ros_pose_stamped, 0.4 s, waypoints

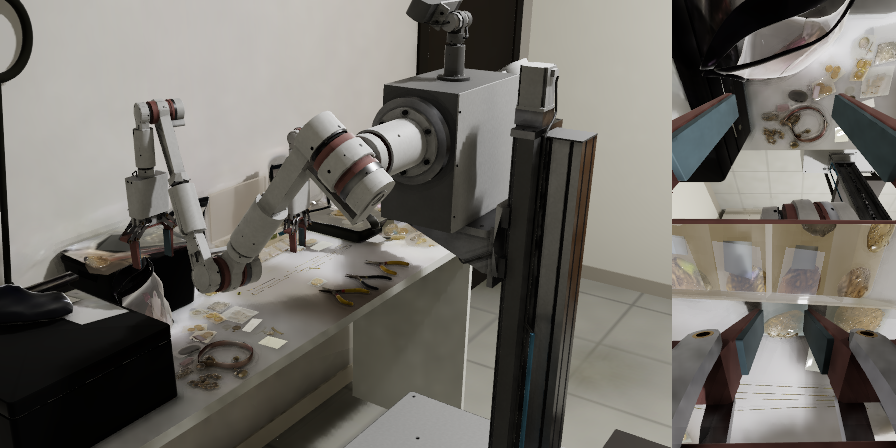R 595 -237 14, 0 0 -100, 6 -100 0, 35. L 473 402 209, -1 1 -100, -2 -100 -1, 78. Camera -754 1447 865, 55 -76 -34, -81 -58 0
right_pose: {position: {x: 0.5954, y: -0.2369, z: 0.0136}, orientation: {x: 1.000, y: 0.029, z: -0.001, w: 0.001}}
right_gripper: {position: 0.0347}
left_pose: {position: {x: 0.4735, y: 0.4021, z: 0.2091}, orientation: {x: -1.000, y: 0.012, z: 0.003, w: 0.004}}
left_gripper: {position: 0.0782}

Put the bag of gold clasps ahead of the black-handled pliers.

right_pose: {position: {x: 0.5709, y: -0.2269, z: 0.0464}, orientation: {x: 0.999, y: 0.035, z: -0.002, w: 0.002}}
right_gripper: {position: 0.0278}
